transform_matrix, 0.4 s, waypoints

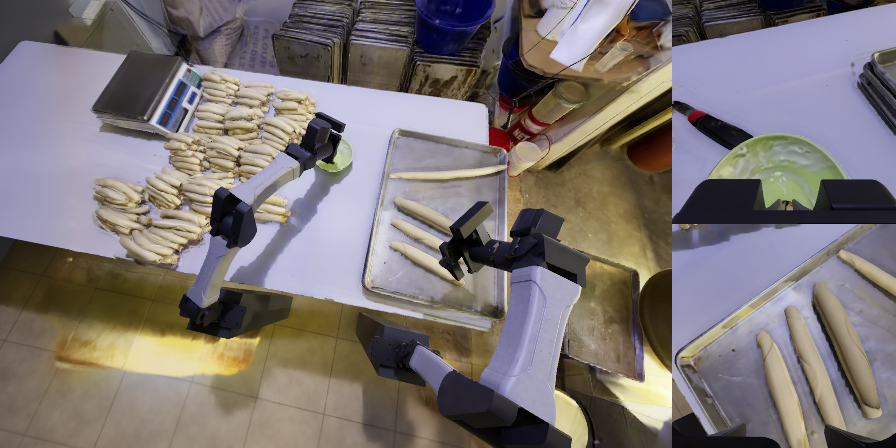R 283 -345 192, 31 42 -85, 78 -63 -2, 74. L 615 46 56, 74 -29 -60, -35 -93 1, 10. Camera 113 -75 794, 30 7 -95, 21 -98 -1
right matrix: 0.542 0.780 0.313 0.283 0.658 -0.625 0.420 -0.345 0.523 -0.021 -0.852 0.192; gripper: 0.074
left matrix: 0.566 -0.354 0.744 0.615 -0.204 -0.935 -0.290 0.046 0.798 0.012 -0.602 0.056; gripper: 0.010

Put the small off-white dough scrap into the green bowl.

right matrix: 0.538 0.784 0.309 0.283 0.662 -0.620 0.421 -0.345 0.521 -0.022 -0.853 0.193
left matrix: 0.539 -0.359 0.762 0.622 -0.205 -0.933 -0.294 0.047 0.817 0.002 -0.577 0.050; gripper: 0.006
